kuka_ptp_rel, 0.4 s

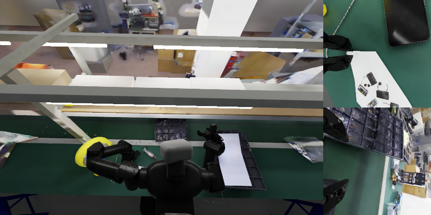R joints -4 -7 -16 -134 37 72 67, 483 -332 226, 78 22 -59, 27 -96 -1, 92. L joints -76 74 -115 -119 96 74 32, 139 409 19, -24 25 -94, -74 -68 0, 8. Camera -111 77 1307, 62 -1 -78, 1 -100 2

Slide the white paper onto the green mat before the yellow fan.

L: PTP_REL {A1 -2.35, A2 5.20, A3 -1.79, A4 -1.78, A5 -21.15, A6 1.63, A7 -19.19}
L: GRIP(0.0)
